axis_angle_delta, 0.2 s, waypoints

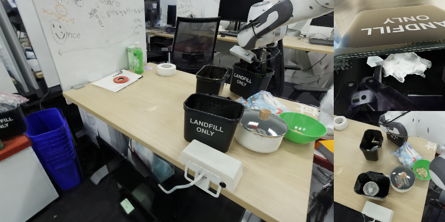R 683 -419 124, 3 -31 -95, 97 -24 10, 89. Camera 262 501 468, 65 -53 -54, -63 -78 1

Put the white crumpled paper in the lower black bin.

position: -0.1 0.7 1.9; rotation: 0.73 0.68 0.04 0.2; gripper: 8.9
